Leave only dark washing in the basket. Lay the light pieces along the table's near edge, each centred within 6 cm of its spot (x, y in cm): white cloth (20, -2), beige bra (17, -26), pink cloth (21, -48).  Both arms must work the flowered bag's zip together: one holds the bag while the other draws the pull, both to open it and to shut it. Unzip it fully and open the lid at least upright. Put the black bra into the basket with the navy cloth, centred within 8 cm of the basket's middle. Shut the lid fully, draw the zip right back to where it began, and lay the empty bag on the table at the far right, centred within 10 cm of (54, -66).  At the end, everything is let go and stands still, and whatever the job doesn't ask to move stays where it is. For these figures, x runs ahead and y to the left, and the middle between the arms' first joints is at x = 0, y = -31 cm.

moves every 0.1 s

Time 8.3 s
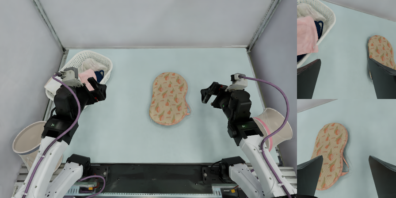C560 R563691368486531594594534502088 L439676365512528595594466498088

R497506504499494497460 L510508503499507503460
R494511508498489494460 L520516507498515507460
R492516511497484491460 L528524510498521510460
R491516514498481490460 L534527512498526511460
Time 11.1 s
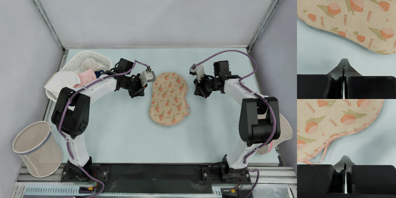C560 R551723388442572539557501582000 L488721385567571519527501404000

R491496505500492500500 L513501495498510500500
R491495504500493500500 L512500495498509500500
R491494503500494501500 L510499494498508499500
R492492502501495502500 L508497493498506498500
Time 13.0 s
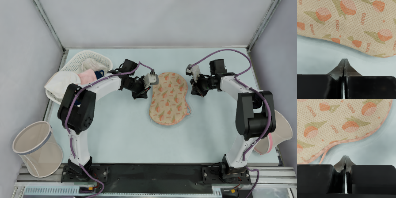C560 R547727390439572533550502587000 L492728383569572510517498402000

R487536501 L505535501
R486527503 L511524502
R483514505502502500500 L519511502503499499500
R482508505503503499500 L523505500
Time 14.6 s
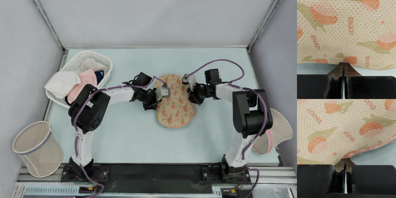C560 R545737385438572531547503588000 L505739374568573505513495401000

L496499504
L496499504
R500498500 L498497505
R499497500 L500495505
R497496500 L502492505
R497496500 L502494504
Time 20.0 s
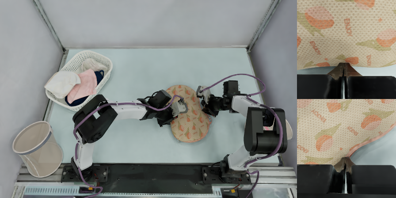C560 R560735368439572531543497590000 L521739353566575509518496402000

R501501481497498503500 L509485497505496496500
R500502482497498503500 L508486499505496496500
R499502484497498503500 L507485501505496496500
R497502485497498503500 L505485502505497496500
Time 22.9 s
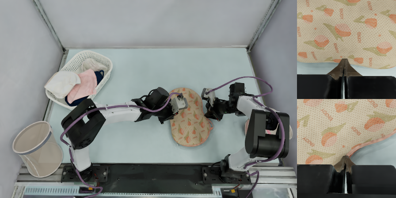C560 R562730361434570526543507590002 L524722355575563520522504403003

R524451517500516486528 L497479498494498489540
R520466511496522483524 L507502499492498487540
R521479508491526481500 L511519501490497486540
R522485511491527479500 L512526501489497486536
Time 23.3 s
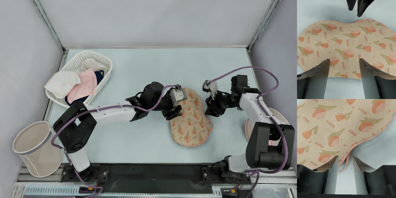C560 R562720361439574529551509585028 L529709358587544523523506403054

R525485516494527479500 L511530503489497488523
R527484518497525480500 L508532503489497491500
R527486519501520482500 L501534501488498497500
R527485520503518483500 L498534500489498499500
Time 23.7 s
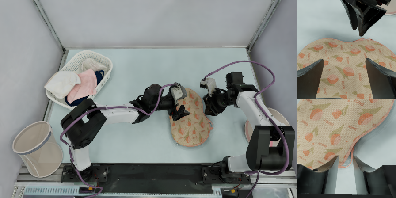C560 R562718359450582528565514575028 L537706360594525524525502403077

R526485521504516484500 L497537500488498501500
R524484522505514484500 L496541500488498502500
R523483523506513485500 L495546500487498504500
R523483522506513485500 L494548499487498505500
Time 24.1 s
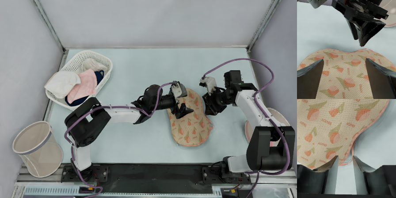C560 R562717359457586528571514569028 L540702362596513525525501403077

R523484522506513485500 L494548499487498506500
R523483522506512485500 L494548499487498506500
R523484523507511486500 L493550499487498508500
R523485523508509487500 L491551498486498510500
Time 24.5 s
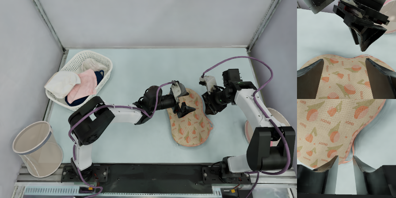C560 R562716359460588527575513565028 L542701363597507525525500403077

R522487523508508487500 L490552497486499512500
R522488523509507487500 L489552497486499512500
R521487524509507488500 L489554497486499513500
R522487524509506488500 L488554497486499513500
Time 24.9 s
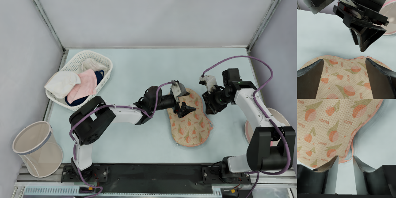C560 R563715360463588529577511563028 L542702363597506525525498403077

R520488522509506489500 L488553497487499513500
R518494517507505490500 L489542497489499512500
R515500510504504492500 L492526498492499509500
R512501506502503494500 L496513498495499506500
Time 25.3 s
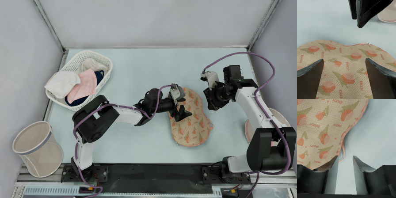C560 R566713364469589535579503562028 L540713362595517525527492404077

R508501504502502496500 L498506498498500503500
R505500503 L499502499
R503500502
L500497500
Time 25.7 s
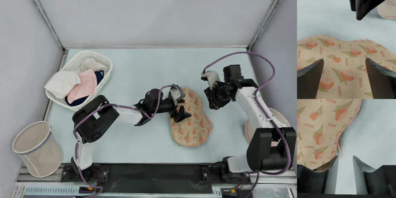C560 R568713365473589536580500561028 L539715362595520525527490404077

L500497500
L500497500
L500497500
L500497500
R499501499 L500497500
R498501499 L501496500
R498501498 L501496501
R498501499 L501496501
R499501499 L501496501
R498501499 L501496501
R498501499 L501496501
R499501499 L501496500
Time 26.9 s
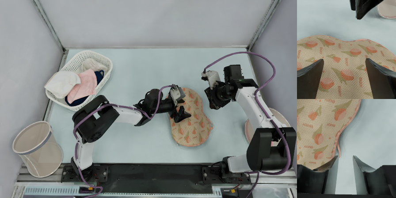C560 R568713365473589537580500560028 L539715362595520525527490404077

R499501499 L501497500
L501497500
L500498500
L500498500
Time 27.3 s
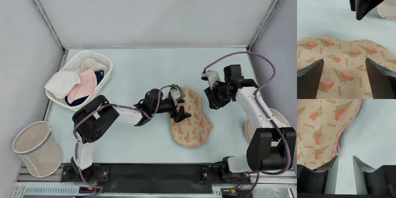C560 R568713365472589537580500560028 L539714362595519525527491404077

L500498500
R489501489501506500500 L501502497500503500500
R479502478503513500500 L503505494501506500500
R477502475503515500500 L503506493501507500500
R475501473504519500500 L502511494501506500500
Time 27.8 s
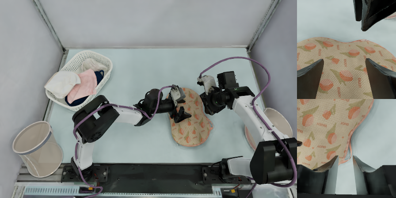C560 R562713359473588539582500558028 L539714361596519522524492403077

R478501478505524500500 L501518496500504501500
R483505481504524499500 L501521498499503501500
R481505478504526499500 L500528498498502502500
R482504479505529499500 L499533498497502503500
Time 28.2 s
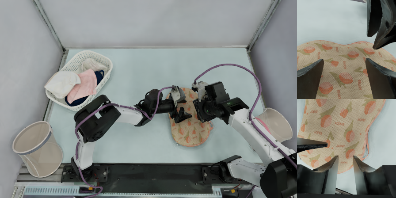C560 R553713351477586546589499546028 L540713360597516520522494403077

R486504482505527499500 L498531498497501503500
R484504480506528499500 L498530498497501503500
R486504480506531499500 L498528498497501503500
R490505482506529498500 L498526498497501503500
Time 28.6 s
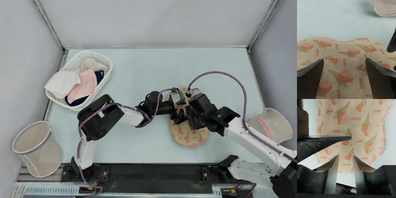C560 R541713341484583553596500529028 L540718360597516520521494403077

R490506478506529497500 L497527498497501503500
R492507478506532496500 L497528498497501503500
R496507482506529495500 L497527498497501503500
R491503481507529495500 L497525498497501503500
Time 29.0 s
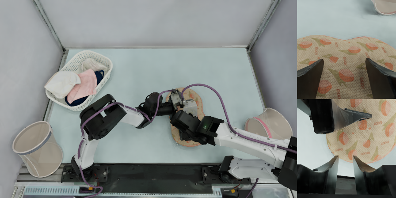C560 R534717331495583555599498512028 L540720360597516520521494403077

R488495485511531498500 L497522498497501503500
R488491489512529498500 L498519498497501503500
R487493485513528498500 L497519498497501503500
R489493485513530497500 L497520498497501503500
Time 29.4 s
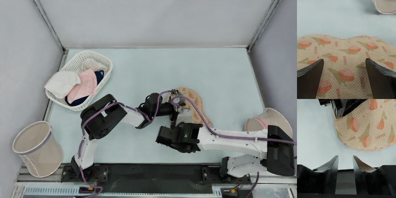C560 R526718323507582557600498491028 L540721360597516520521494402077

R492492488513526497500 L497518498497501503500
R494502493513525496500 L498513499497500503500
R501510500513526496500 L499505500
R506508506512520495500 L499505500
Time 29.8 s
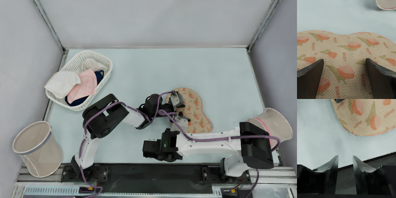C560 R520722318520580557595499468028 L540724360597517519520493402077

R509509512511514495500 L499505500
R512506516510508496500 L499505499
R514508519509505495500 L499505499
R514508517509503494500 L499505500
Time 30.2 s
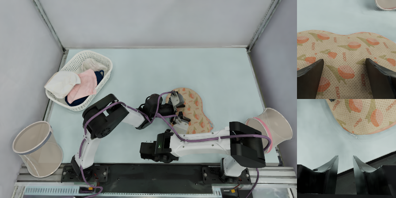C560 R519725319524579557591502459028 L540724360597517519520493402077

R516510517508503492500 L499505500
R514509516508502492500 L499504500
R515509517508502492500 L499504500
R517508516508501492500 L499504500
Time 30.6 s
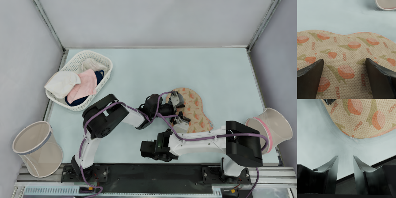C560 R520728320525579556590503456028 L540724360597517519521492402077

R517507515508501492500 L499504500
R516507515507501491500 L499504500
R515507515507501491500 L499504500
R516505514507500491500 L499503500
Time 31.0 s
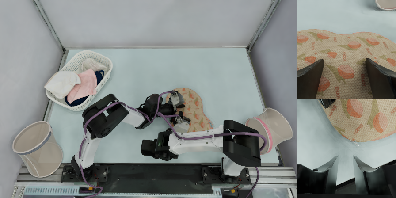C560 R520730322526579556589503455028 L540724360597518519521492403077

R516502512507499491500 L499503500
R516500511507499491500 L499503499
R515498511507499491500 L499503500
R516498510507499491500 L499503500
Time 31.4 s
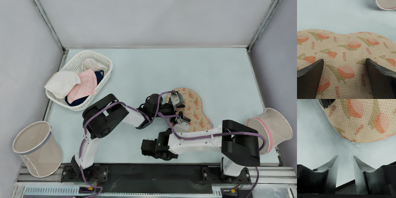C560 R520732322525579556589504454028 L540724360597518519521491403077

R516498510507499490500 L499503499
R515498509506499491500 L499503499
R513498507505499492500 L499503500
R510497505503499494500 L499503499
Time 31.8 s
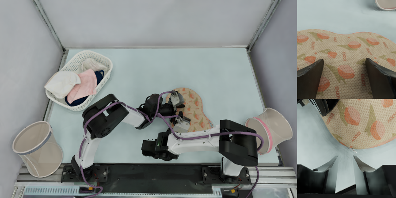C560 R522732324529575559589501455028 L540724360597518519521491403077

R507497503502499496500 L499503499
R504498501 L499503499
R501500500 L499503499
L499503499
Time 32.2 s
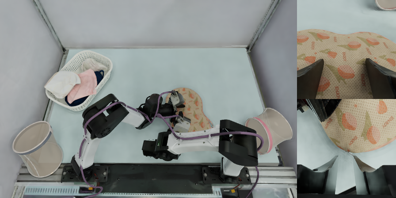C560 R524731325531572561590499455028 L540724360597518519521491403077

L499503499
L499503499
L499503499
L499503499
L499503499
L499503499
L499503499
L499503499
L499503499
L499503499
L499503499
L499503499
R500506500 L496513497497500504500
R501510501 L493521495495499507500
R501512502 L492526494494499508500
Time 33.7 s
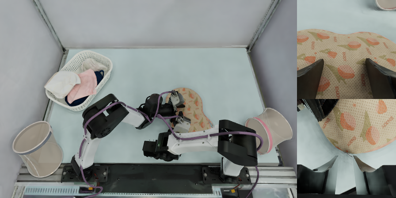C560 R525733325532572561590498456028 L540724360597518519521491403077

R499510503 L490531493493499510500
R497507503 L489533491492500511500
R496505503 L488536490492500512500
R497504502 L487539489491500512500
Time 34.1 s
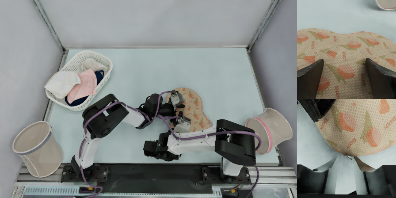C560 R526735325532572561590498456028 L540724360596518519521490403077

R498504502 L486541489491500513500
R498503502 L485544488490500514500
R498503502 L484547487490500515500
R498503502 L483549486489500515500
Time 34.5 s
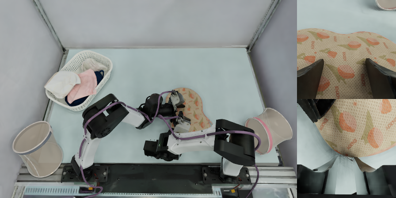C560 R526736326532573561590498456028 L540724360596519519521490403077

R498502502 L483549486489500515500
R498501501 L483549486489500515500
R498500501 L483549486489500515500
R498500501 L483549486489500515500
R498500501 L483549486489500515500
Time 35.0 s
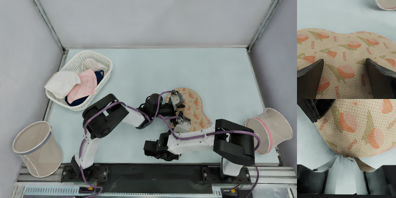C560 R526736326531573561590498456028 L540724360596519519521490403077

L483549486489500515500
L483549486489500515500
L483549486489500515500
L483549486489500515500
R500500500500500500495 L483549486489500515500
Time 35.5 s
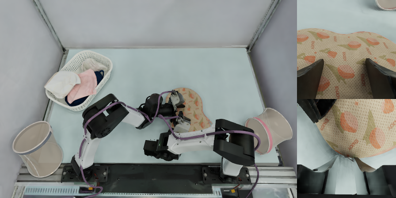C560 R525736326531573561590499456028 L540724360596519519521490403077

R500500500500500500495 L483549486489500515500
R500500500500500500495 L483549486489500515500
R500500500500500500495 L483549486489500515500
R500500500500500500495 L483549486489500515500
